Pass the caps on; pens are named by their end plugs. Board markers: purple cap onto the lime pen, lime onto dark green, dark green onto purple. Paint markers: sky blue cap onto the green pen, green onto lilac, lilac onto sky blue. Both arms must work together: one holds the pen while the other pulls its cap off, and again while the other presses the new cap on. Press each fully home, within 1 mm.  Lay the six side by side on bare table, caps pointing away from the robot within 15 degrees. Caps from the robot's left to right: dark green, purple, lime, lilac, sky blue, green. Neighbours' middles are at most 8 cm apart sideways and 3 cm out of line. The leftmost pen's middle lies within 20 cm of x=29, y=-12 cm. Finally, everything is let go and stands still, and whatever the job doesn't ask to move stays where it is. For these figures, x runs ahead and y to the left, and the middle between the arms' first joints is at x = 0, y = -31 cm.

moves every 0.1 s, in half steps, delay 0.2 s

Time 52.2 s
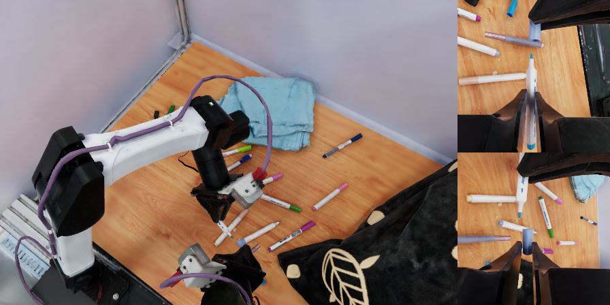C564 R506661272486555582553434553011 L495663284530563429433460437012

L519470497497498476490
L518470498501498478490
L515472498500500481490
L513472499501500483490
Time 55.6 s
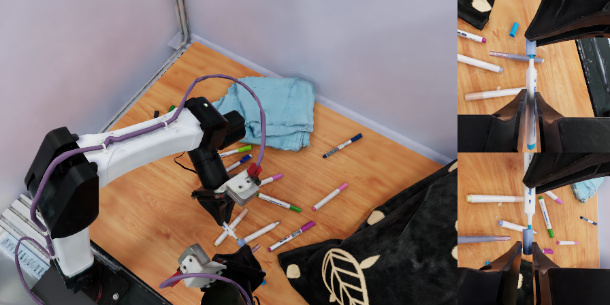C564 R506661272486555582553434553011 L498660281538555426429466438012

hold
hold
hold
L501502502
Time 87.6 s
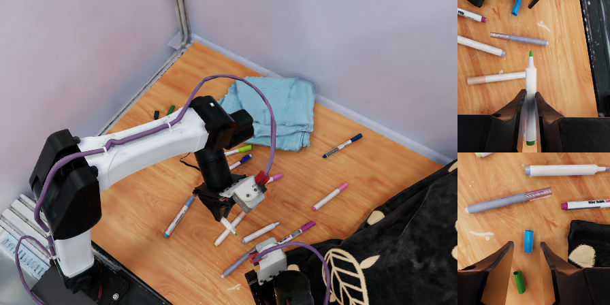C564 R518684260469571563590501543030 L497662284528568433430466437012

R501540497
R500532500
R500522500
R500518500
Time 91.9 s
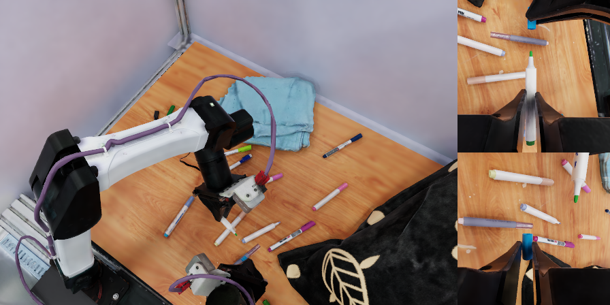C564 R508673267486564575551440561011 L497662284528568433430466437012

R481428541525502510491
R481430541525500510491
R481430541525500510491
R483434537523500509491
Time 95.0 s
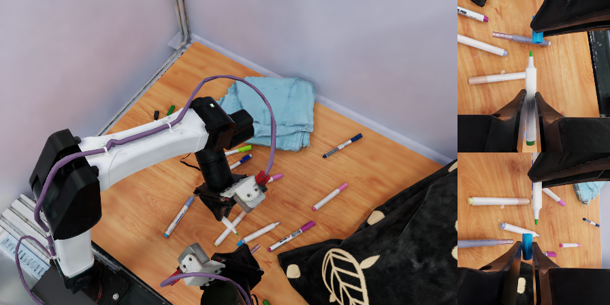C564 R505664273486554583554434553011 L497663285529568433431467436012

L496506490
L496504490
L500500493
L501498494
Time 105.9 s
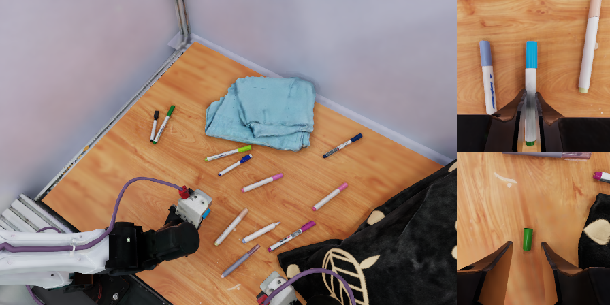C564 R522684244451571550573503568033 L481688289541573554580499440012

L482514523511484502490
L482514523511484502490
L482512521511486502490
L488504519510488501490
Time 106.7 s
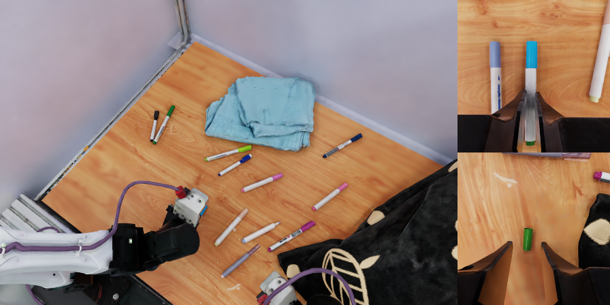C564 R522684244451571550573503568033 L479690291537571560584502446012

hold
hold
L499500498498502501514
L499500498498502501513
L499500498498502501512
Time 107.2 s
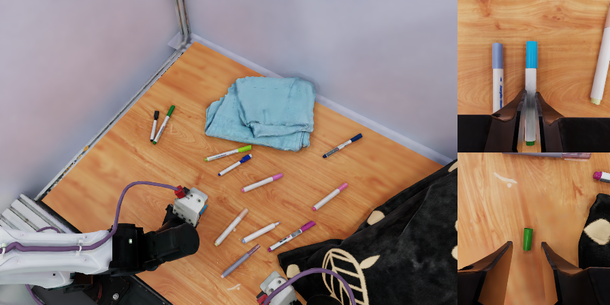C564 R522684244451571550573503568033 L479689292537570561584502446012

hold
hold
hold
hold
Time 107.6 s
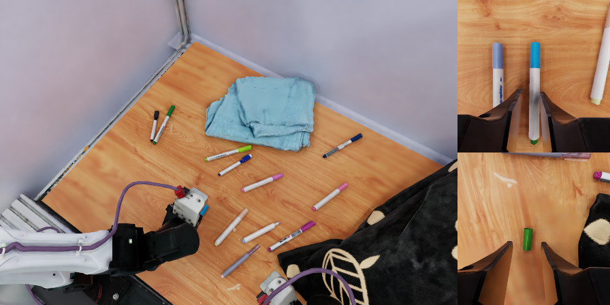C564 R522684244451571550573503568033 L479689292537570561584502446024

L503492498501502497500
L507484500500502493500
L513474501502500489500
L514468503503500486500
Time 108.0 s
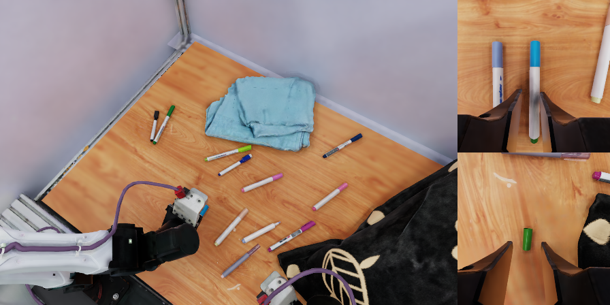C564 R522684244451571550573502568033 L479689292537570560584502446024

L511458502502500489500
L509446504502500489500
L518424503501504494507
L534404502501508497507
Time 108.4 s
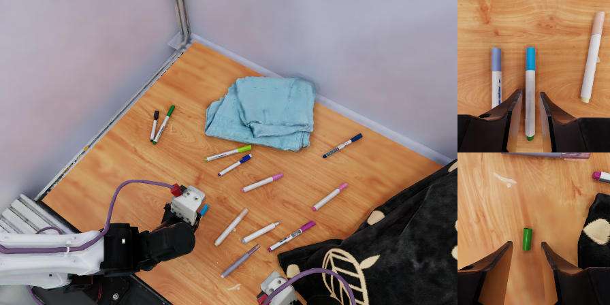C564 R522684244451571550573502568033 L480685292542567561584497446024

L580418499499524503505
L613446495499540510500
L643486490500558519500
L664504486499572522500
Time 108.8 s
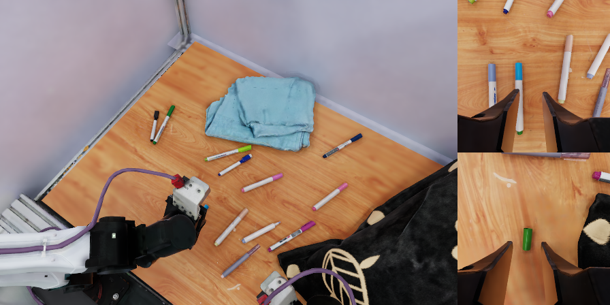C564 R522684244451571550573502568033 L487671292548565559581493442030

L665512488500572512500
L663512489501568502500
L629526491502550496500
L601538495504534495500
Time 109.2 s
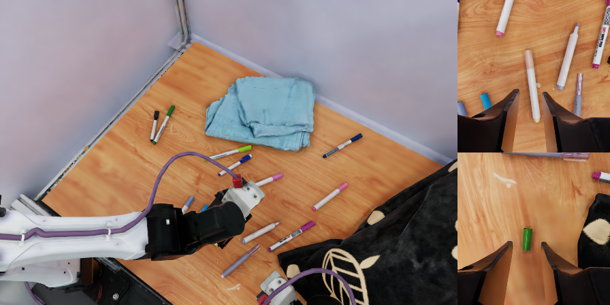C564 R522684244451571550573502568033 L507675290552574542562502421030

L573528499504520491500
L560512502502512489500
L550492504503508486500
L545480504503506486500
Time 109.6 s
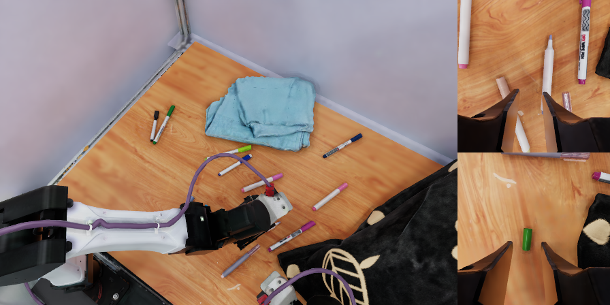C564 R522684244451571550573502568033 L518684288554577533548504413030

L538480504503504486500
L534482505502504489500
L531484504502502489500
L531486504502502489500
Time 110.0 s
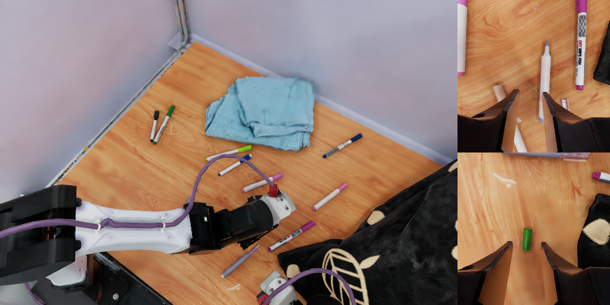C564 R522684244451571550573502568033 L520684288556576533547503412030

L528486503502502492500
L518492503501502494500
L508496502
hold
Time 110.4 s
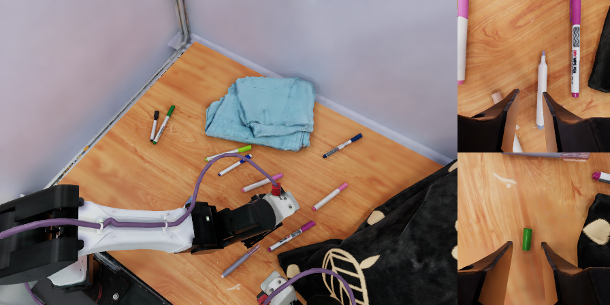C564 R522684244451571550573502568033 L523683289559573533547502412030

L497502499
L496502498
L496504498
L496504500
L496504500
L496502500
L496502498
L497504499
L496504500
R500506500500506500500 L500514488500502500500
R499510498500512500500 L506524475500504500500
R499520498500516500500 L507538477
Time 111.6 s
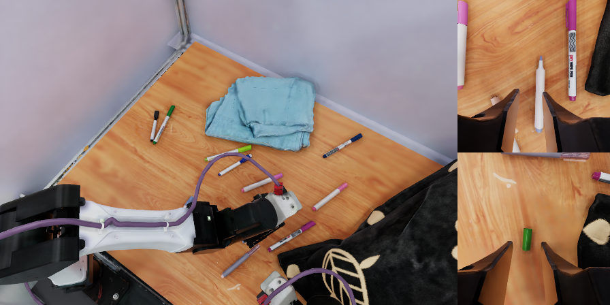C564 R522684244451571550573502568033 L524682289560573533546502411030

R498526501502516499500 L503552479
R496526505503510501500 L499548484
R495526508503508501500 L495540489
R495522508 L498520489
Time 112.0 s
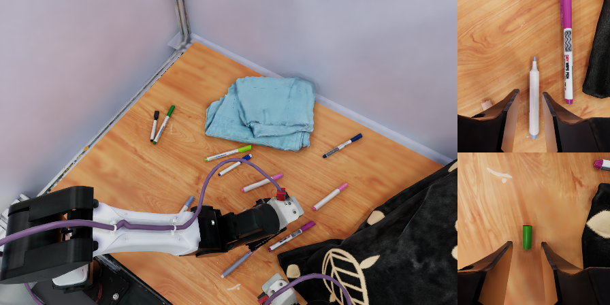C564 R522687243455572553577502563033 L525687287561573532544502410030

R494520506 L501510490
R494512506 L499508491
R493508504 L496510490
R494506502 L494510490
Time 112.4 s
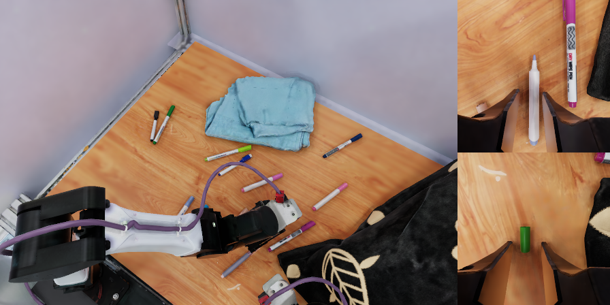C564 R523690244456571555579502561033 L525689287561573532544502410030

R494506499 L493512488
R493508497 L494512490
R493508497 L496508493
R495506496
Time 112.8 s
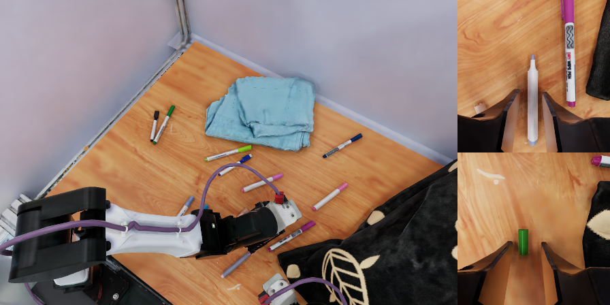C564 R523690244456570556579501561033 L525690286561572531544502410030

R498506497
R500506496
R500506496
R501506494
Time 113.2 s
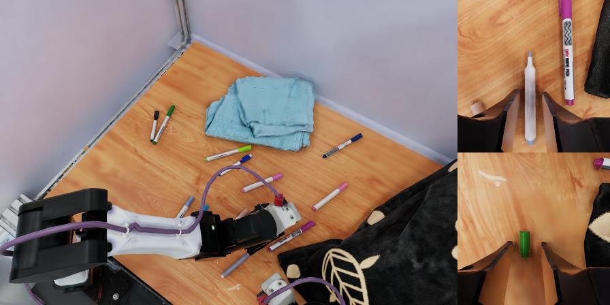C564 R522690245456570556579501561033 L525690285562572531544502410030

R501506494
R501506494
R501506494494500499468 L498500501501500502471
R501506494496500498468 L498500501501500502471
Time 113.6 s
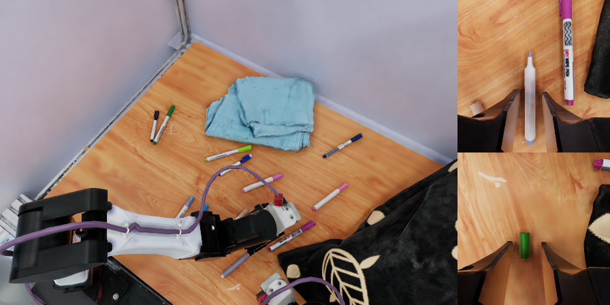C564 R522690245456570556579501561033 L525690285561572531544501410030

R499504491496498500479 L498500501501500502480
R498504489496498500491 L498500501501500502490
R498506489494498502491 L498500501499500503490
R498504489496498500491 L500500500499502503490
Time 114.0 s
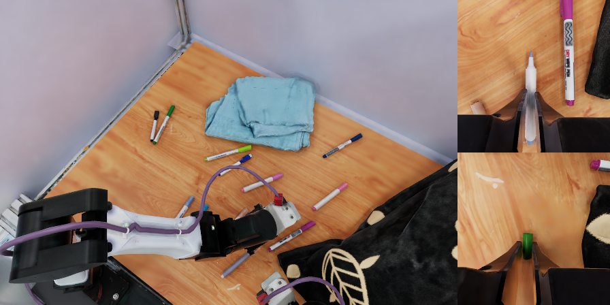C564 R522690245457570557579500561011 L525690286561572532544502410011

R498504489 L500494500
R498504489 L500486500
R499504491 L499476498
R499504491 L499466498
R497486492 L500454500
R498468494 L502444499
R497424499501498497491 L507418500
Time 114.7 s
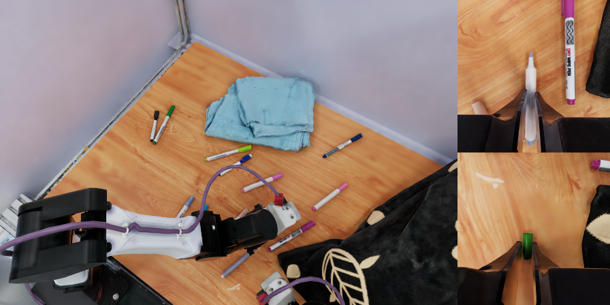C564 R522690245456570557579500561011 L524690286560574532544502410012

R496384517507498493491 L513392501501502490490
R484362560532496475491 L509380504497514488490
R478362592550494459491 L500382504494526487490
R476392608561494443491 L478406507486552490490
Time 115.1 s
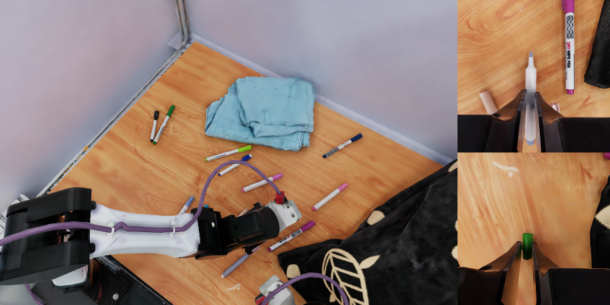C564 R521683241456574550578503563011 L523685285557576531544503410012

R483410622570498432491 L460428508480574491490
R492412633577502435491 L448438507474594493490
R492402640581502441491 L441444492471608492490
R487392641578504458491 L440442476470616493490
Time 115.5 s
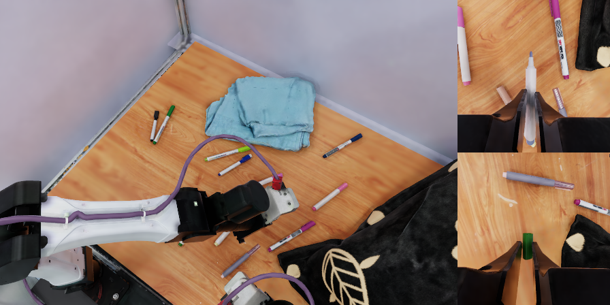C564 R514674249468575557566475570011 L519674288563576515528496404012

R478388637572506471491 L443434470469622491490
R475398618560508486491 L441442466468620494490
R475408599550508497491 L430458464465616501490
R484416576543508504491 L424466458464600504490
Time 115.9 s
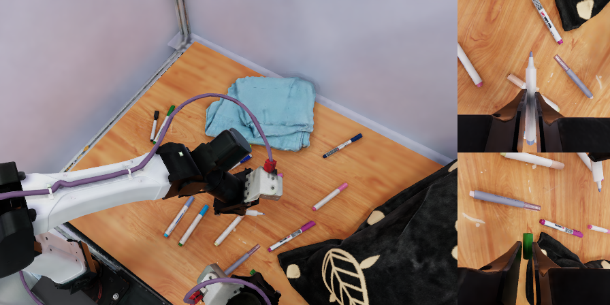C564 R512671261482569570552446567011 L511667291561576478484485402012

R488420564538508507491 L423462457464588504490
R490424556534508509491 L441458448467568500490
R490426551532508510491 L459456446470552498490
R489428550532508510491 L479460445475532497490
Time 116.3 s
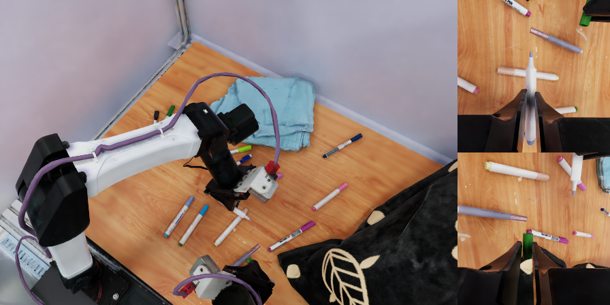C564 R511669265485566574549440563011 L503666291539576447444474421012

R489430550532508510491 L495464451478518495490
R489434547530506510491 L505468459482510495490
R489446538525504510491 L507470467484506494490
R490464525517502508491 L506472475486502492490
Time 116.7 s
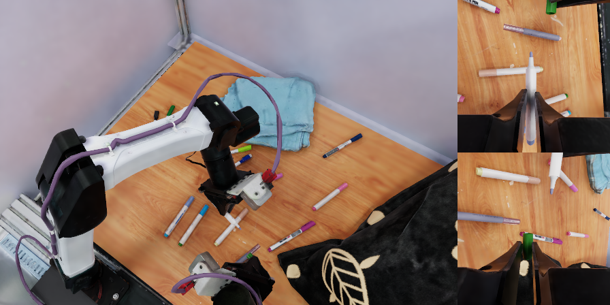C564 R510666268486562577551437559011 L499664287528573438433468433012

R494478516511502507491 L506474480486500492490
R494486509508500505491 L504474481486500492490
R496492505 L504474481486500492490
L505476482487500494490
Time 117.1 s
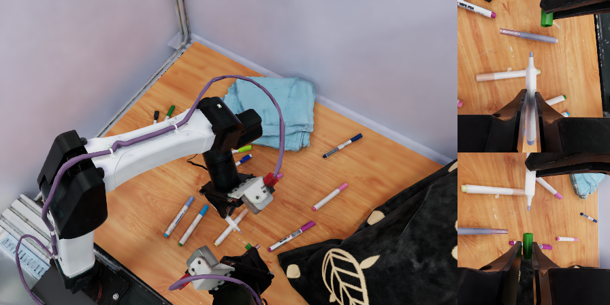C564 R510661271486555582553434554011 L500664286527573437432468434012

L504480488490500495490
R501504497 L505486492493500497490
R501504497 L500494496
R501504497
